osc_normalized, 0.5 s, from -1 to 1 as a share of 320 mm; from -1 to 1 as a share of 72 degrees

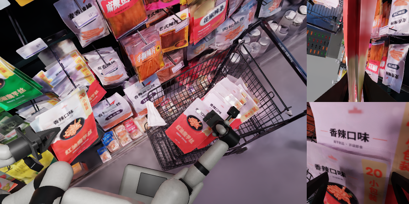R 452 -321 846, 51 18 -84, -44 -79 -43, 85. L 208 201 1303, 73 -45 -52, 39 89 -22, 17. Camera 116 -202 1954, 32 17 -93, 19 -98 -11

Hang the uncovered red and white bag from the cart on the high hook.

[0.009, -0.002, -0.008, -0.003, -0.009, 0.000, -0.88, 0.000, 0.000, 0.000, 0.000, 0.000, 0.000, 0.77]
